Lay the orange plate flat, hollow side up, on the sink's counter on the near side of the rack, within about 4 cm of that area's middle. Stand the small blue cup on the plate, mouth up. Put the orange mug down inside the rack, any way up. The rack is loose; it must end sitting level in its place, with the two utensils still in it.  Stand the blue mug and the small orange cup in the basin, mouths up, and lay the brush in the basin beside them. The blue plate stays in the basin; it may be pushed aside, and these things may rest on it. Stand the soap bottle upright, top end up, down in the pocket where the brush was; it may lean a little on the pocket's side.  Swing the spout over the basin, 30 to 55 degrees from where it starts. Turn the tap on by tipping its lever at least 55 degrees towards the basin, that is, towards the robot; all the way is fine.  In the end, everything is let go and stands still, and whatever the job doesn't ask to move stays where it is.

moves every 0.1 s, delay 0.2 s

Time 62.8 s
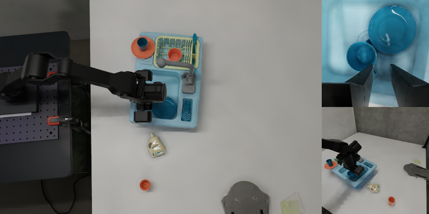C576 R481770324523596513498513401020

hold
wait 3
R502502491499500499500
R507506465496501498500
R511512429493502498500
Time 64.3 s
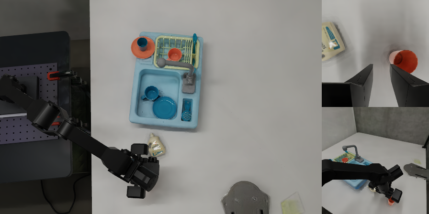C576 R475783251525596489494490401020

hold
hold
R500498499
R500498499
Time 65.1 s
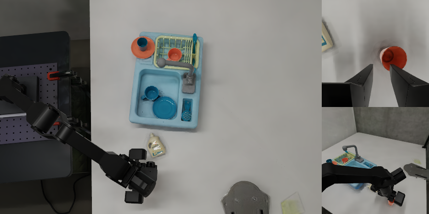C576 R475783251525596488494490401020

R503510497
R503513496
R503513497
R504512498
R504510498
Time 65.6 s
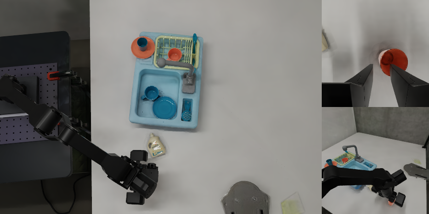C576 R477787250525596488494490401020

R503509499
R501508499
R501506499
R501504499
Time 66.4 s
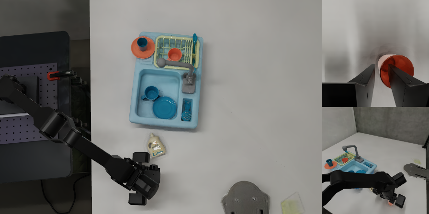C576 R478792249525596488494489401013

R500501501501500500495
hold
hold
hold
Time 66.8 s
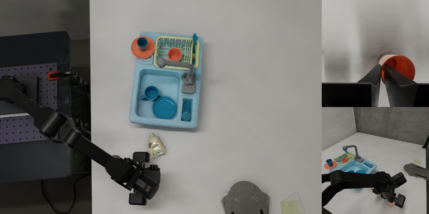C576 R478792249525596489494490401002

R500494500
R499490500
R500486500
R500485500
R501486500497500496500
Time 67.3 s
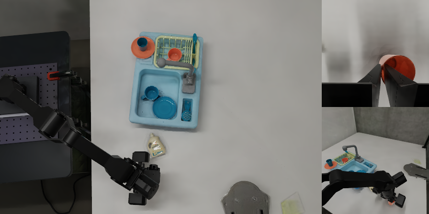C576 R478789249525596489494490401002

R501487500494500492500
R501487499492500488500
R501487499491500485500
R502486499490500484500
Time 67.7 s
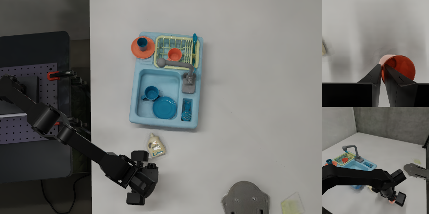C576 R478784249534592483493484402002

R501487500490500485500
R501492500494500491500
R501496500498500497500
R501498500
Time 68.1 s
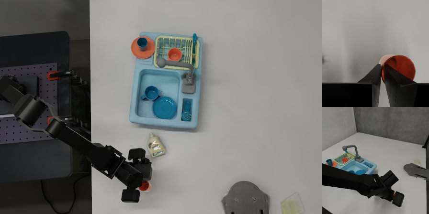C576 R479780248551581471489474404002

hold
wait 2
R503496509
R510489532502500499500
R517481564505500498500
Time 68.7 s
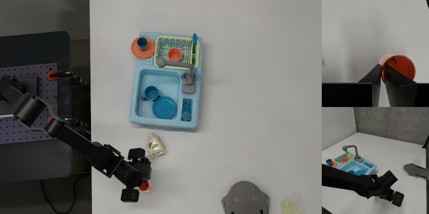C576 R479779249550582472489474404002

R518475591507500497500
R511472607508500497500
R500472612509501498500
R489474605509501498500
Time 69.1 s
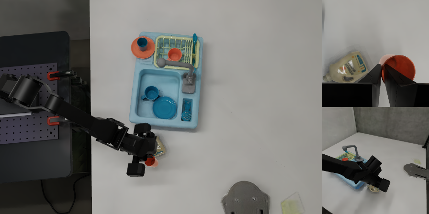C576 R485769282553582478488482402002

R482478592507500498500
R480484569505500498500
R486490541503501499500
R493497515
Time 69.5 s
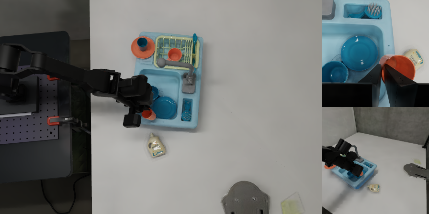C576 R480759319556582485487491401002

R498500502
hold
hold
hold
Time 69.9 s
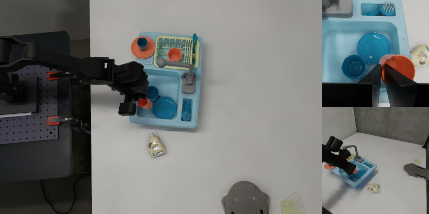C576 R478758323556582486485492401002

hold
R500506500501500503500
R499512500501499507500
R499515501501499509500
R499515500501500510500
R499515501501500509500
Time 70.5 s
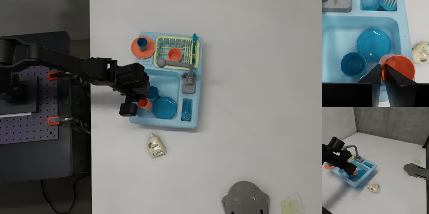C576 R478762323549586487487492401002

R500514501501500509500
R499515501501500509500
R499514501501500509500
R499515501501500509500
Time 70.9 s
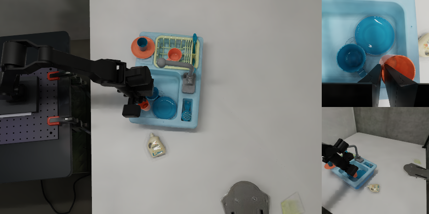C576 R478767323538592487488491401002

R499516501501499509500
R500514501501499507500
R499514500501500506500
R500515500501500504500
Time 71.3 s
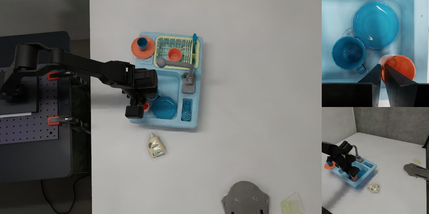C576 R477773323527595489489492401002

R500515501
R500514501
R500513500
R500508500
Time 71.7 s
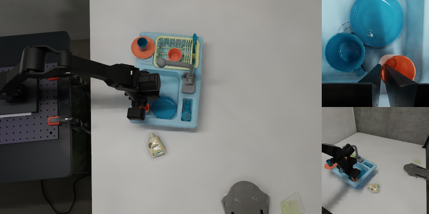C576 R477778323524596489489492401002

R500506500
R500507501
R500508501
R500506501
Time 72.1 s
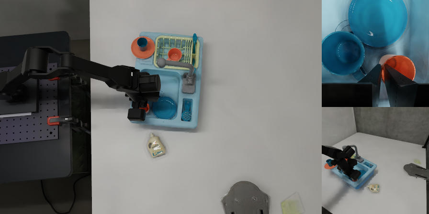C576 R477781323525596489489492401002

R499504501500500500512
R499502501500500500512
R499502501500500500509
hold
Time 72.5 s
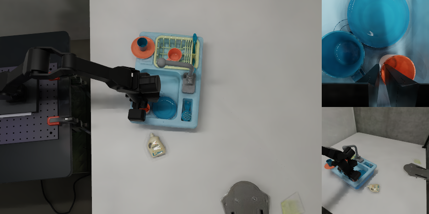C576 R477783323525596489489492401017

hold
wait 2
R498496501
R496491501
R497486501
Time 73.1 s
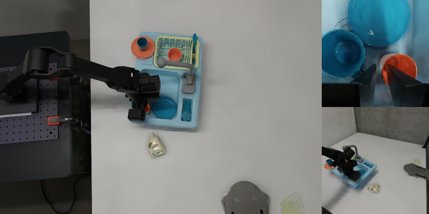C576 R477783323524596489489492401013

R497486501
R498486501500500500529
R498487501500500500529
R500491501500500500515
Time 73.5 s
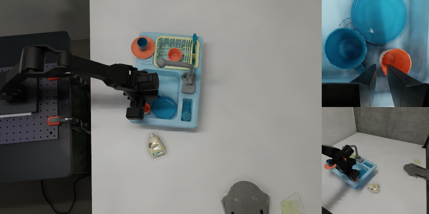C576 R476778323524596490490492401027

R501496500
R501498500
hold
hold
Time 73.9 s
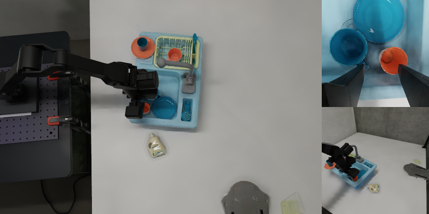C576 R475775324524597490490492401042

R507499498500501497500
R523498494500505491500
R543496488500509483500
R558492483500512477500
R565487479501514474500
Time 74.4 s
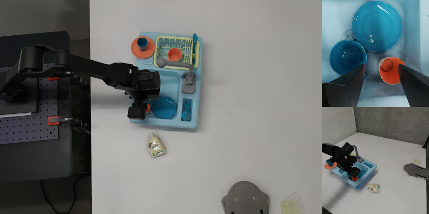C576 R484775322535593488483493402042

R563483477502514473500
R555482478502513474500
R542483482502510479500
R525488489501506487500
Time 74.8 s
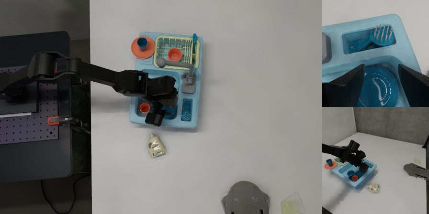C576 R509770313562575479464505407042

R509495495500503495500
R502500499
hold
hold
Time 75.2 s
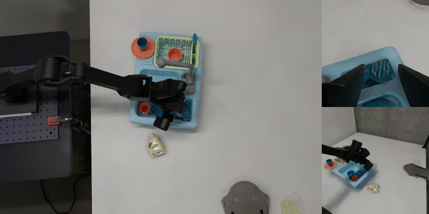C576 R515768310569568476459509409042

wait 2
R502504499
R504508498
R506511497
R506511498
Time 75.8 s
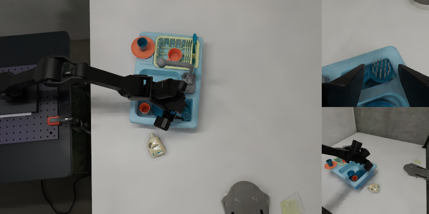C576 R516769310569568476459509409042

R505508498
R505508499
R504506498
R503506499
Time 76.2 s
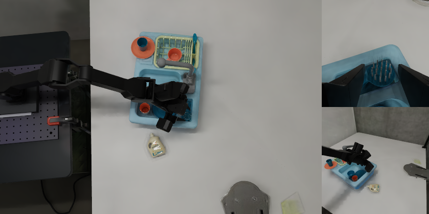C576 R518773309569568476459509409042

R503504499
R502503499
R501500499500499499495
R501500500500499500495
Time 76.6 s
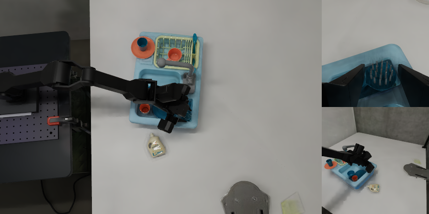C576 R519775309569568476459510409042

R500501500500500500492
R500499500500500500492
R500500500500500500492
R500500500500500500492
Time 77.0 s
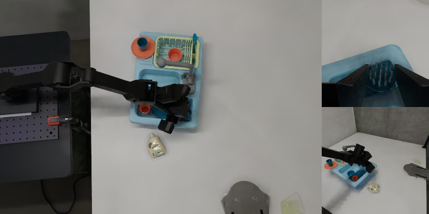C576 R519775309569568476460510409028

R499501500500500500495
R500501500500500500492
R500500500500500500495
R500500500500500500495
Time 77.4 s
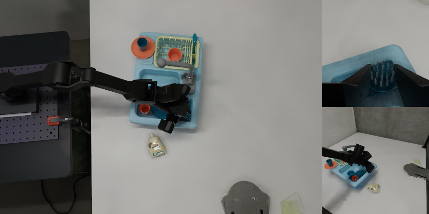C576 R519775309570568476460510409026

R500494500500500500506
R499490501
R500486500
R501485500
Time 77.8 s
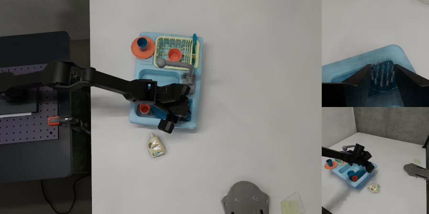C576 R518774309569569477460509409026

R500486500
R500485500
R500486500
R500485500
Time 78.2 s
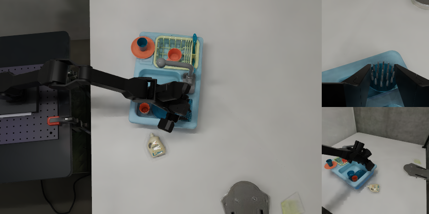C576 R518769309569568476460510409026

R498486500500500501500
R497486501500500502500
R496487501501500505500
R494488501501500507500
